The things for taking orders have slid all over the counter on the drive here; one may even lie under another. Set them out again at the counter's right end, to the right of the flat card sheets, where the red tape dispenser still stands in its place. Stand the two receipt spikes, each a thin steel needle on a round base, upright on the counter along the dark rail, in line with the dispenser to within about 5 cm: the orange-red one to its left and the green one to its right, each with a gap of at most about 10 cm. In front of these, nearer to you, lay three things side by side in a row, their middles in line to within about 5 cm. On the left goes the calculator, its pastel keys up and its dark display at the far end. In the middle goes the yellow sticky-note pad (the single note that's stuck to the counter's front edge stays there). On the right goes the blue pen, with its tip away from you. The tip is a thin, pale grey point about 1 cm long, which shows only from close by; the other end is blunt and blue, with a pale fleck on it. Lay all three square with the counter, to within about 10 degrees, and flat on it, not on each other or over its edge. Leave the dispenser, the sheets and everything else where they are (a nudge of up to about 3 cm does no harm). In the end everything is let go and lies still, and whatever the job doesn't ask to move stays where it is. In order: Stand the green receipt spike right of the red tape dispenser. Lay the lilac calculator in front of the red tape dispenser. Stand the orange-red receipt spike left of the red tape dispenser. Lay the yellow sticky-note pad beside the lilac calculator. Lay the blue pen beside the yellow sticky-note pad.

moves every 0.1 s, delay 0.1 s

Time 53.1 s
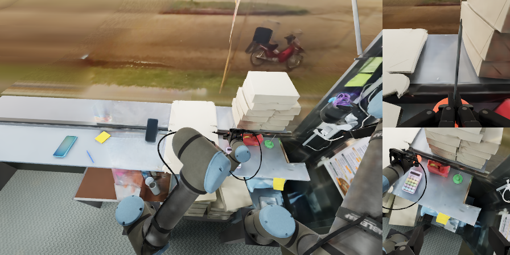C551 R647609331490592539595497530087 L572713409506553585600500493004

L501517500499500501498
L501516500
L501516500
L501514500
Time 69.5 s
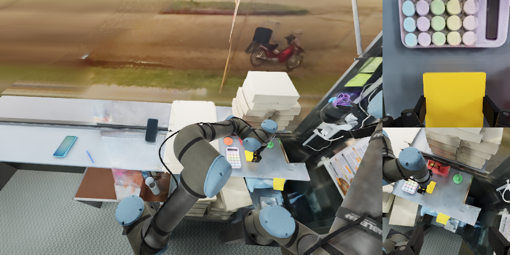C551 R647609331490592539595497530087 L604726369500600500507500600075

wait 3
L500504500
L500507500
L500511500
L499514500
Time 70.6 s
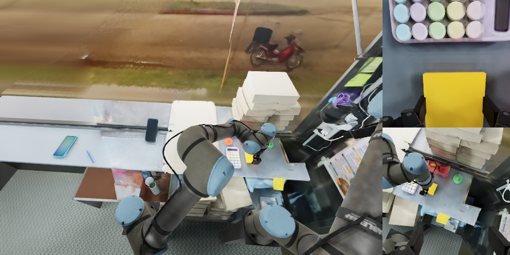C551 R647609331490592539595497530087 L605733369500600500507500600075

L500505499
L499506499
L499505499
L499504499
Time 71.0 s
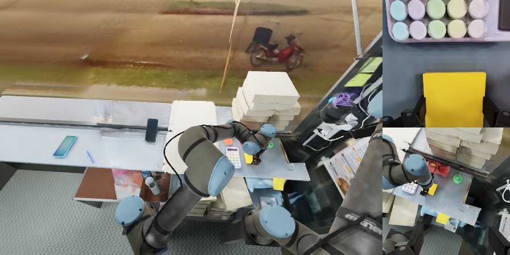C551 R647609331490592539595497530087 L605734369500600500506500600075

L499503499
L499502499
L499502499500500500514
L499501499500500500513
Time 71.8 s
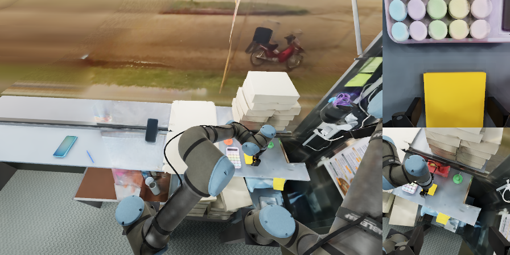C551 R647609331490592539595497530087 L604735369499600500506500600088

L500484500
L501473501
L502458501
L501451501
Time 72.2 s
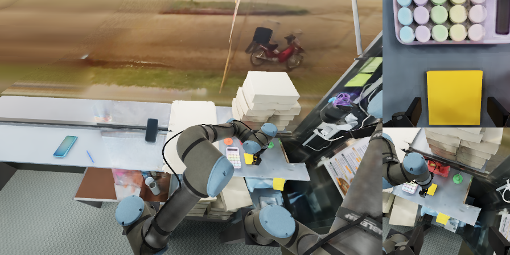C551 R647609331490592539595497530087 L604730369499600500506500600088

L501456501
L501466501
L501483501
L501491500
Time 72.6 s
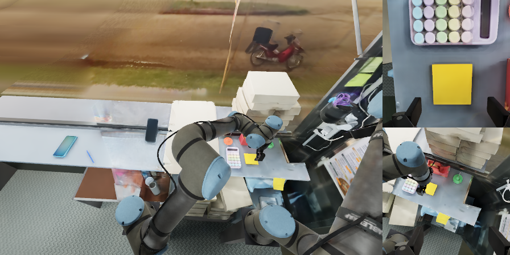C551 R647609331490592539595497530087 L604717369499600500506500600088

L501497500
L501498500
L500498500
L500498500
L500498500
hold
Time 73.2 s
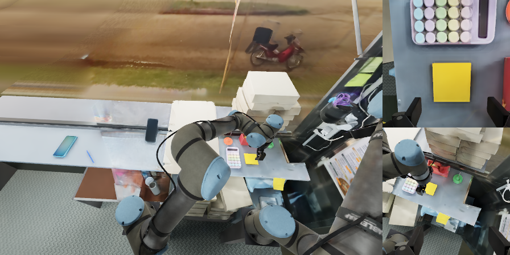C551 R647609331490592539595497530087 L605716369499600500506500600088

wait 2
L494497505
L475489517500497500500
L446479532499492500500
L416470544499488500500
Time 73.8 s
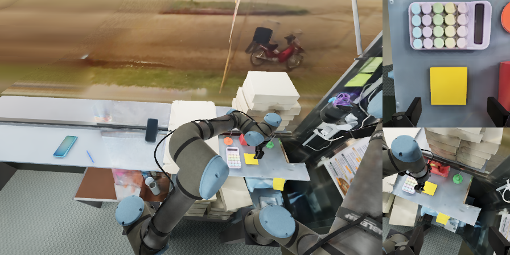C551 R647609331490592539595497530087 L599713372499600500504500600088

L392465546499485499500
L373464540500483499500
L360467528500481499500
L355473513500481499500
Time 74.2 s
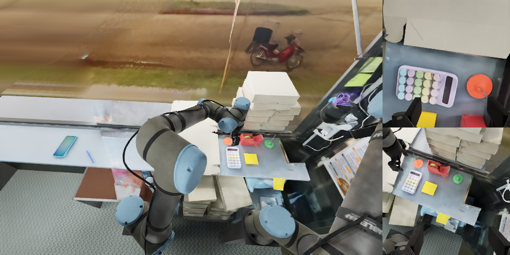C551 R647609331490592539595497530087 L560701387500600499485501599088

L359481495500481499500
L369490479500481499500
L385499468500481500500
L405506463500483500500
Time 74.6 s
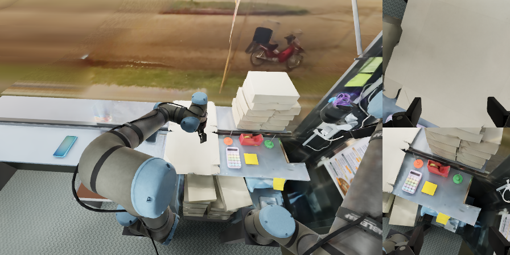C551 R647609331490592539595497530087 L510695384501600499462501592088

L426510464500486500500
L448510470500490499500
L469508480500493499500
L488504491500497500500
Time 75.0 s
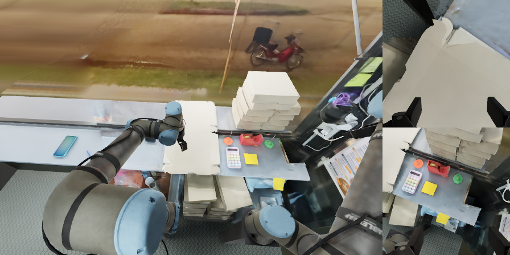C551 R647609331490592539595497530087 L484698372502600500447501585088

L497501498
hold
hold
hold
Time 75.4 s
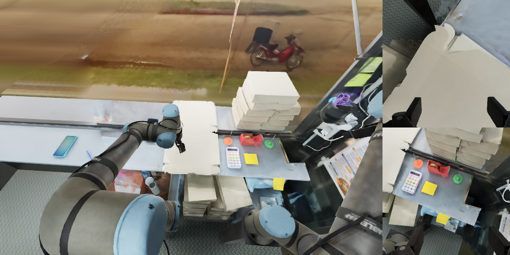C551 R647609331490592539595497530087 L482699371501600500446501584088

L496500504500498500500
L487501512500494500500
L471502525500487500500
L454503537500480500500
L436505545500474500500
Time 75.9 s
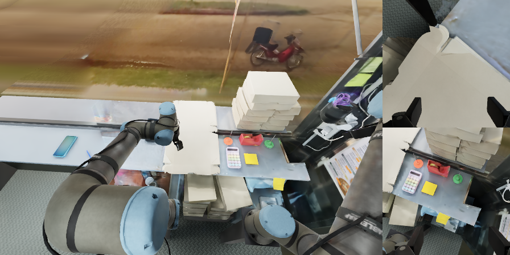C551 R647609331490592539595497530087 L476699376501600500437501578088

L420507549500469500500
L402508548500465500500
L387510543500461500500
L374512533500459501500
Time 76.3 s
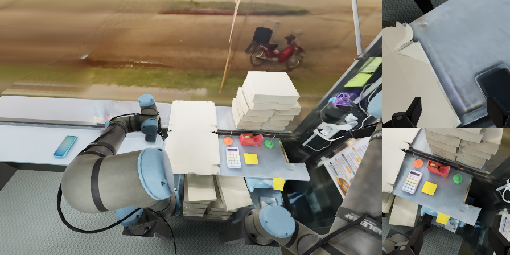C551 R647609331490592539595497530087 L446701393501600500412501548088

L365515520499457501500
L358517505499457500500
L358518490500458500500
L362519476500460500500
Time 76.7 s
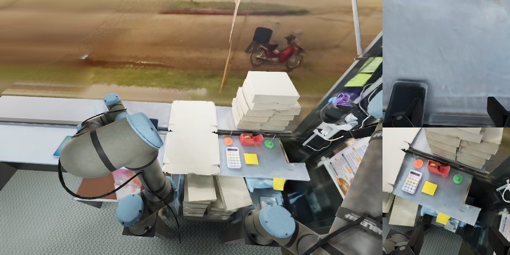C551 R647609331490592539595497530087 L397707399501600500400501496088

L372519464500462500500
L385519456499465500500
L402517453500470500500
L421515456500475500500
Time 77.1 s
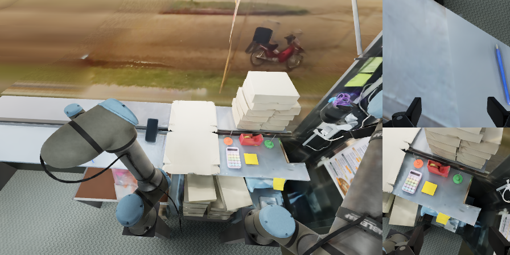C551 R647609331490592539595497530087 L352713386500600500412500452088

L442512463500481500500
L465508476500488500500
L484503489500495500500
L496501497
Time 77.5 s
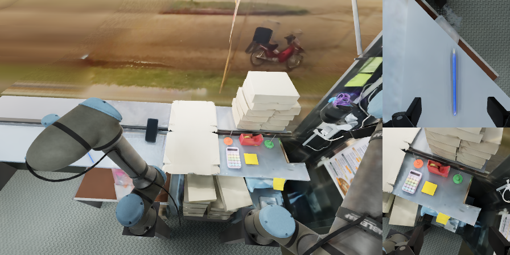C551 R647609331490592539595497530087 L333717374500600500425500434088

hold
hold
hold
L500504500500500500460
L500507500500500500460
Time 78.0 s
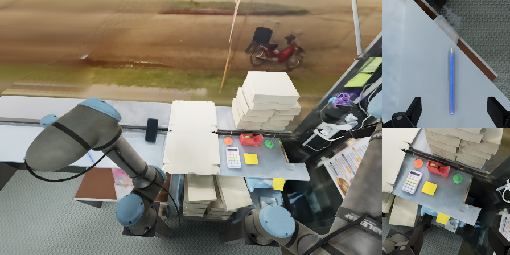C551 R647609331490592539595497530087 L332717374500600500425500433088

L500512500500500500460
L501514500499500500467
L501516500499500500484
L500516500499500500489
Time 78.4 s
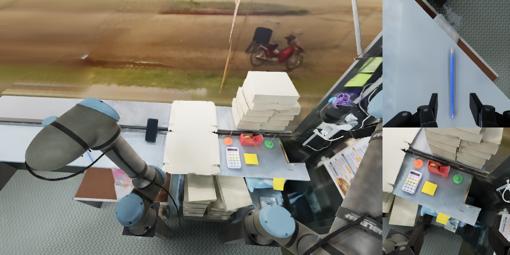C551 R647609331490592539595497530087 L332721374500600500425500433042

L500516500
L500516499
L501516499
L500516499
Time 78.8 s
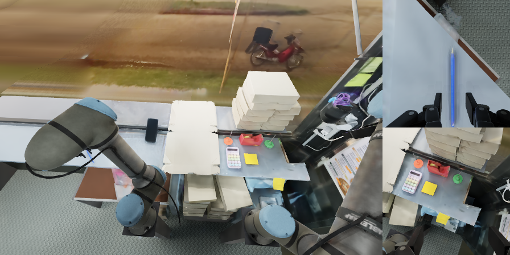C551 R647609331490592539595497530087 L332726374500600500425500433037

L500513500
L500512500
L500509499
L501508499
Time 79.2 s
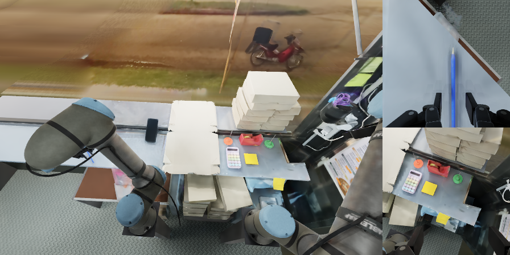C551 R647609331490592539595497530087 L332731374500600500425500433037

L501506499
L500506499
L500505500
L500504500
